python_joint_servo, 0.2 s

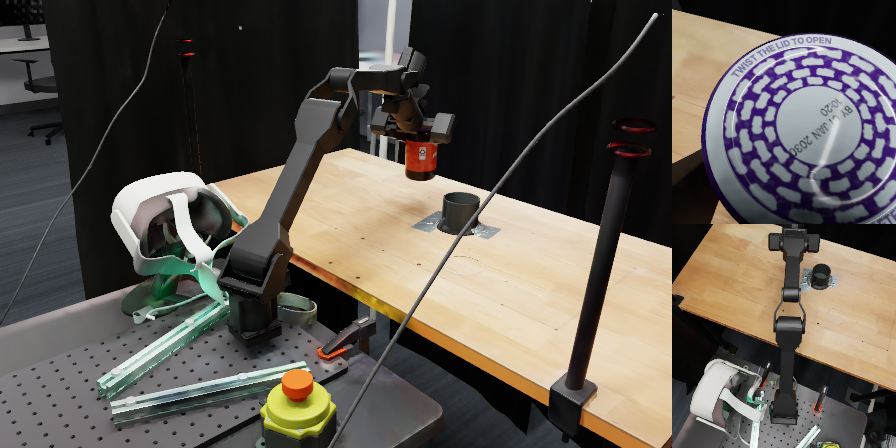R joints 22 138 130 -34 1 0, 596 244 166, 68 27 -68, 38 -93 1, 67. Camera -386 -706 547, 56 72 -40, 79 -61 0
arm.servo_j([0.392, 2.414, 2.265, -0.600, 0.011, -0.008])
arm.gripper.move(0.067)

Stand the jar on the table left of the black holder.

arm.servo_j([0.392, 2.409, 2.196, -0.538, 0.010, -0.005])
arm.gripper.move(0.027)
